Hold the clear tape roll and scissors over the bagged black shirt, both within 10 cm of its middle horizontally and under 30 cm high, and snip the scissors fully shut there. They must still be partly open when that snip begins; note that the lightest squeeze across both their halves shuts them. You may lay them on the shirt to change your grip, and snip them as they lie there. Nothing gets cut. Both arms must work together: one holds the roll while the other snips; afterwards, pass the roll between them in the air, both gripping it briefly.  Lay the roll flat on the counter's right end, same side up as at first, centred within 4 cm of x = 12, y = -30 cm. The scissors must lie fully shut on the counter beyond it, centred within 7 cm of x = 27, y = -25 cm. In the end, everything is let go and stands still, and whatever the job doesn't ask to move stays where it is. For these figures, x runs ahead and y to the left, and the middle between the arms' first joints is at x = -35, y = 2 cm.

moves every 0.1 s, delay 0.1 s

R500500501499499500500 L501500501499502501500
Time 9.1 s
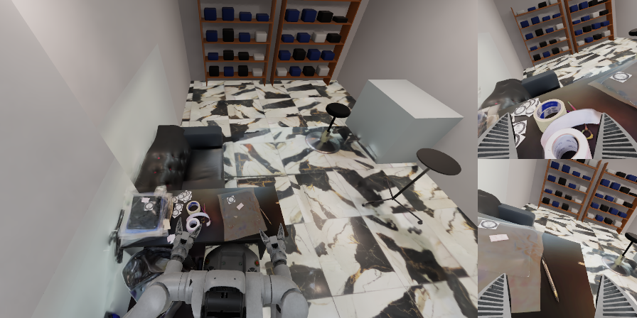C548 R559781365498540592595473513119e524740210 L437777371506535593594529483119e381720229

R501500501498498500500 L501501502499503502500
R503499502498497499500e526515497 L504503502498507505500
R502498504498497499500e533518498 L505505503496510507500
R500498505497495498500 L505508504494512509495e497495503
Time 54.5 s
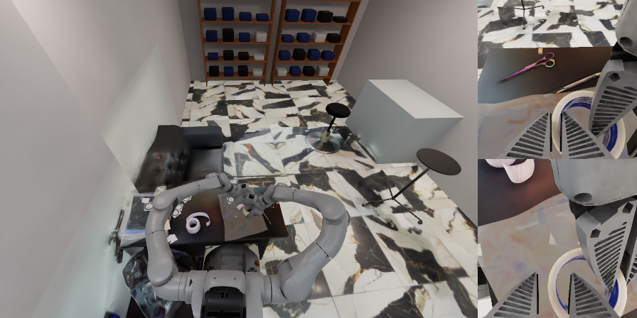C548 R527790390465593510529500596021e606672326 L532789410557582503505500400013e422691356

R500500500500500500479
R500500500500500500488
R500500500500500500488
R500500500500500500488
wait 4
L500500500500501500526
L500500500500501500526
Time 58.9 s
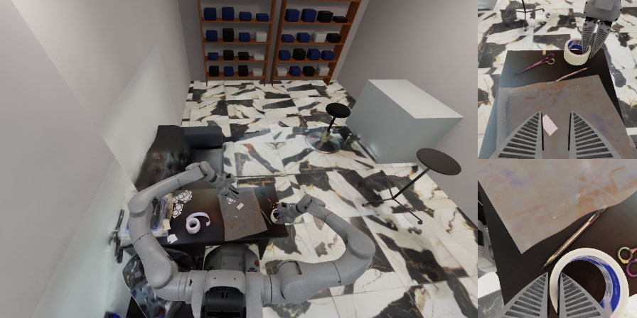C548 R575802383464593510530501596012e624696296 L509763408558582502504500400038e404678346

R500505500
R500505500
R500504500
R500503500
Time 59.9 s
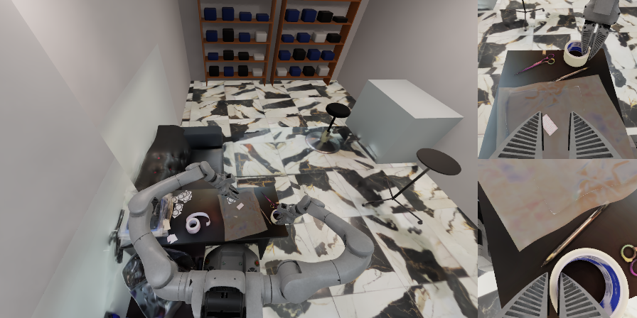C548 R576805383465593510529501596012e624697297 L509763408557582502504500400038e404678346

R500500500500500500524
R500500500500500500520
R500500500500500500505
hold
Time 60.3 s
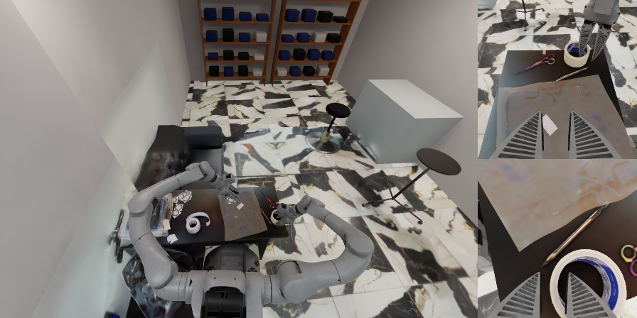C548 R576805383465593510529501596034e624696297 L509763408557582502504500400038e404678346

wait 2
R502490500
R504479500
R508464500
R510454500
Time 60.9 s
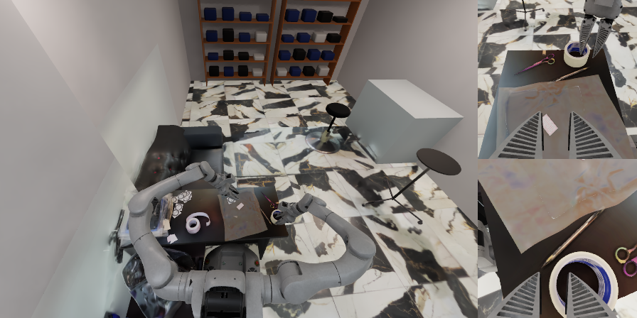C548 R577797383464593509529501596034e624696295 L509763408557582502504500400038e404678346

R508458502
R506468502e501502494
R504484500e500504497
R502495501
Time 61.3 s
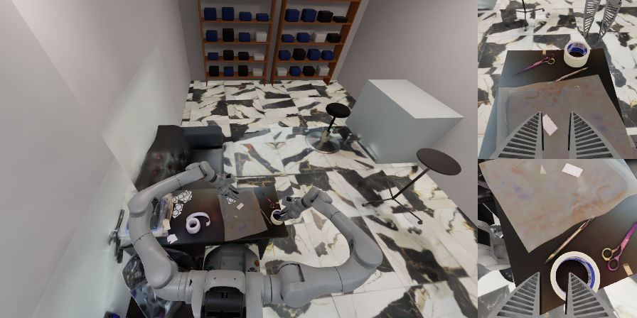C548 R579784383464593510529501596034e624695292 L509763408557582502504500400038e404678346

hold
hold
hold
hold
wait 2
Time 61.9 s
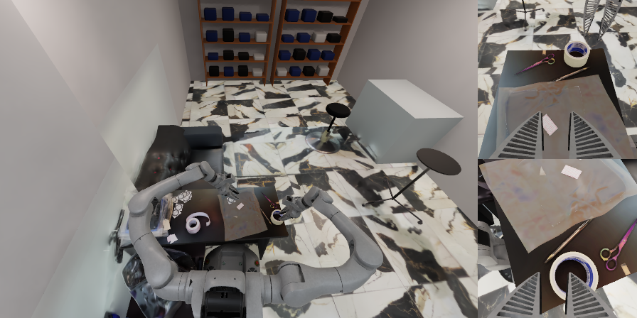C548 R579784383464593510529501596034e624695292 L509763408557582502504500400038e404678346

hold
hold
hold
hold
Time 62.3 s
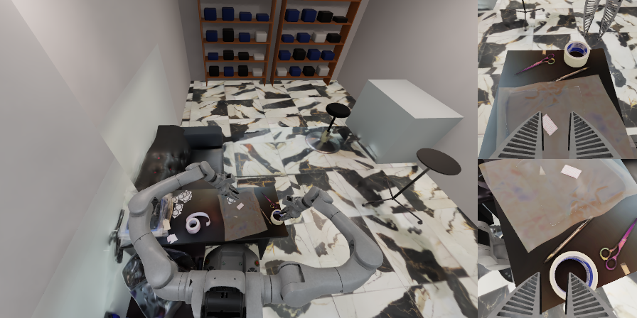C548 R579784383465593510529501596034e624695292 L509763408557582502504500400038e404678346

hold
hold
hold
hold
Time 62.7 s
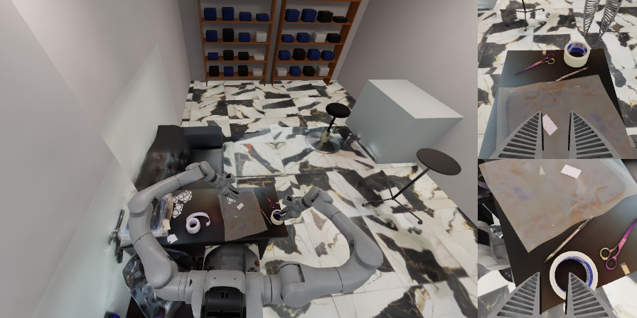C548 R579784383465593510529501596034e624695292 L509763408557582502504500400038e404678346

done
